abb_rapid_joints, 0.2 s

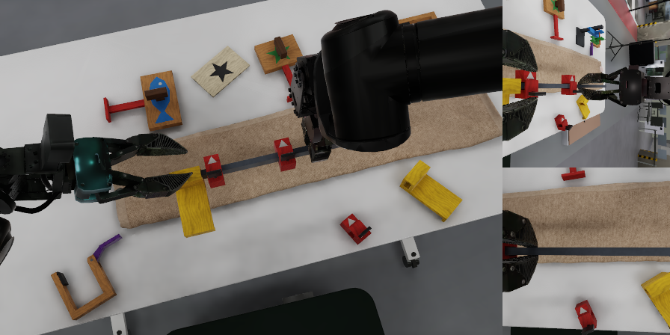R joints -105 -28 115 -105 125 -63 -35, 436 -117 134, 0 0 -100, -100 -1 0, 10. L joints -42 58 -57 -94 43 1 -56, 437 97 185, 2 -91 -41, -100 -2 1, 36. Camera 170 50 856, 33 -8 -94, -23 -97 0
T_ROB_R: MoveAbsJ [-105.4,-28.2,114.6,-104.8,124.8,-63.3,-34.9], vmax, fine, tool0;
T_ROB_R: g_MoveTo 10.1;
T_ROB_L: MoveAbsJ [-42.2,57.6,-56.7,-93.7,43.0,1.3,-56.4], vmax, fine, tool0;
T_ROB_L: g_MoveTo 35.8;

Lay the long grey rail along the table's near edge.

T_ROB_R: g_MoveTo 0.0;
T_ROB_L: MoveAbsJ [-47.6,55.3,-58.5,-100.9,40.1,14.0,-52.5], vmax, fine, tool0;
T_ROB_L: g_MoveTo 34.0;
